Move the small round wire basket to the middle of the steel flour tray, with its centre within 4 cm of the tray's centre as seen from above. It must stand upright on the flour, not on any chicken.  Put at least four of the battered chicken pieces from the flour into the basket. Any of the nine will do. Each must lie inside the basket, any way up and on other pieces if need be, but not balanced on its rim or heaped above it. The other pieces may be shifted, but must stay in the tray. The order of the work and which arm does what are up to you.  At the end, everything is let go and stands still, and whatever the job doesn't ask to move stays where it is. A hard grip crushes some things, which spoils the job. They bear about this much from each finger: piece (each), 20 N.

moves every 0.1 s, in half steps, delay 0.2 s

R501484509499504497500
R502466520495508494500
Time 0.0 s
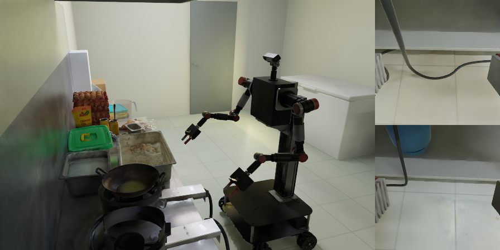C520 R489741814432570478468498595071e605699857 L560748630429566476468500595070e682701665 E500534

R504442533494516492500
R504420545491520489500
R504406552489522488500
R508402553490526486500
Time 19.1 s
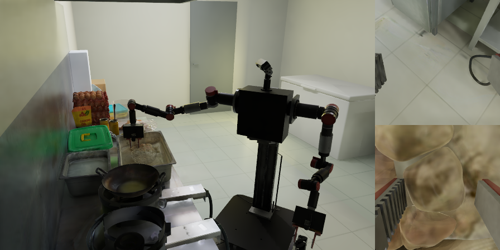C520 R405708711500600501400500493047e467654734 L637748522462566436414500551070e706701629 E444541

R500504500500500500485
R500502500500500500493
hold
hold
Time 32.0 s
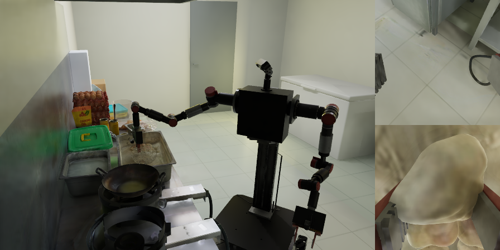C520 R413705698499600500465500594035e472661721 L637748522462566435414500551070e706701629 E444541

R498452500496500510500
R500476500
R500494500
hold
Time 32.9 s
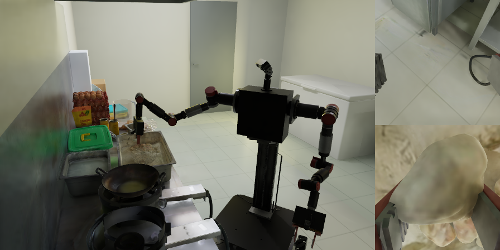C520 R413692697490599497465499594035e471660721 L637748522462566436414500551070e706701629 E444541

R540498395498498504500
R544504389498498506500
R531538423
R515572461
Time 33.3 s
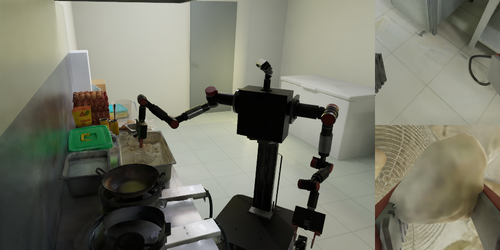C520 R421691677488599497466499594035e475662709 L636748522462566436414500551070e706701629 E444541

R507566486
R502546496
R500524500500500500514
R502508500500500500510
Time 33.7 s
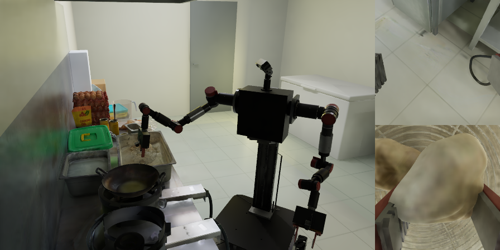C520 R424701668487599497464499593035e481667704 L637748522462566435414500550070e707701629 E444541

hold
hold
hold
hold
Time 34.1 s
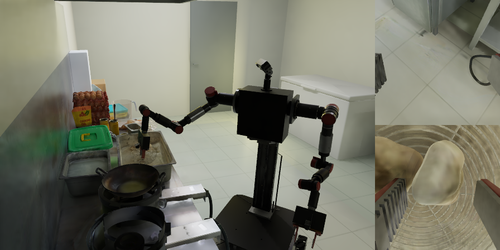C520 R424704668487599496464499593045e482668704 L637748522462566435414500550070e707701629 E444541

R500482502
R500466502
R505446520498510500500
R510432542498520498500
R517456573498542494506
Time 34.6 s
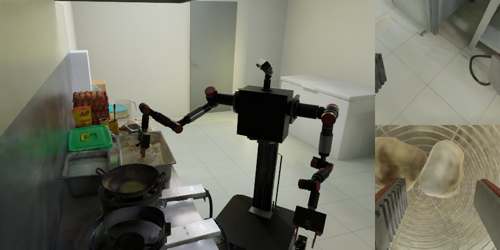C520 R425700668487599496466499594045e481667704 L637748522462566435414500550070e707701629 E444541

R526482597496562492506
R529496607496562494508
R529500609496560494506
R524522591498550490505
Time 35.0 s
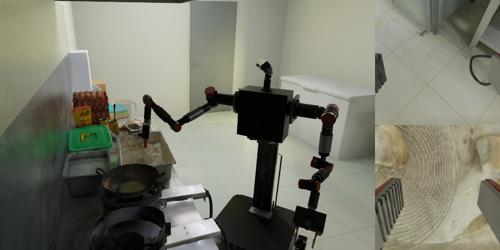C520 R429691685490599497501503600052e479667709 L637748522462566435414500550070e707701629 E444541

R519544569501540488500
R512546537503520488500
R504542512504504490500
R500522502
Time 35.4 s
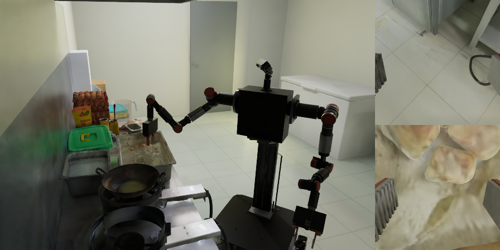C520 R434697703497600499536502593058e481673719 L637748522462566435414500551070e707701629 E444541

R502504500
hold
hold
hold
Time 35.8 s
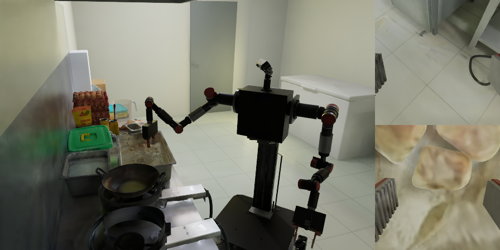C520 R434701704500600501537499593058e482674719 L637748522462566436414500551070e706701629 E444541

R500512500502500490500
R502522500505500480500
R502528500505500486500
R502532500
R502528500
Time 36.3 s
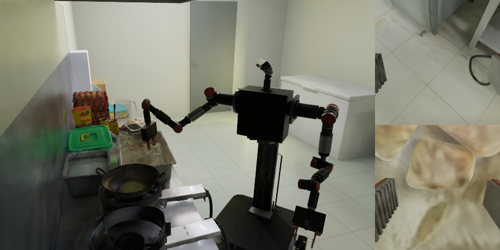C520 R435704704509600503537494593058e481673719 L637748522462566436414500551070e706701629 E444541

R500526500
R500514500500500498483
R502504500500500498483
R500502500500500500492
